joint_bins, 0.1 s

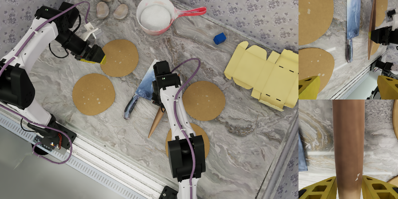R joints 39 125 100 -69 0 36, 309 -51 42, -6 -6 -100, 5 -100 5, 27. L joints 8 101 82 -80 46 12, 311 237 162, 2 -72 -70, 3 -70 72, 70. Camera 104 -94 1062, 18 10 -98, 48 -88 0

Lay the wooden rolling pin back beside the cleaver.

128 129 125 131 128 128 56 128 128 128 128 128 128 193
